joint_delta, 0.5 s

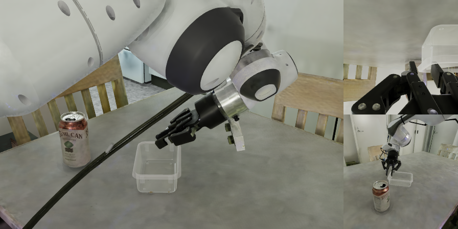R joints -7 68 25 -64 21 94 -133, 579 261 54, -58 59 -56, -72 -69 2, 28. Camera -35 -377 538, 65 63 -43, 70 -71 0

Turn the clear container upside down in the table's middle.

R499488501457505541488501
